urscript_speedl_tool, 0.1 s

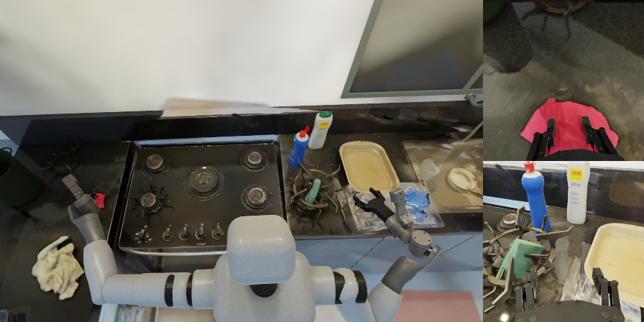R 452 1043 528, -41 28 87, 90 1 43, 72. L -725 1184 592, -48 72 50, 72 1 69, 37. Camera 1229, -2 83 55, 100 2 0

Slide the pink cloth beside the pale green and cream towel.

speedl(in_tool([0.000, 0.000, 0.000, 0.00, 0.00, 0.00]), a=5) # right
rq_move(0) # right
speedl(in_tool([-0.003, -0.001, 0.005, -0.01, -0.04, -0.06]), a=5) # left
rq_move(128) # left
